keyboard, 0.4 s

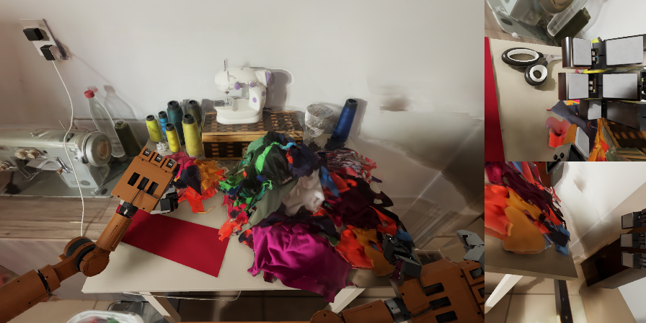R 428 578 268, -1 64 77, -87 -38 30, 114, tips -129 -30 147, -227 -162 111, -203 -195 108, -175 -220 96. L -252 613 508, -16 91 37, -38 -41 83, 0, tips -139 70 116, -120 90 111, -66 84 93, -45 108 83. Base. Camera 679, 0 70 71, 100 1 0

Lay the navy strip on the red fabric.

L> d2 r12 s26 i4 l1
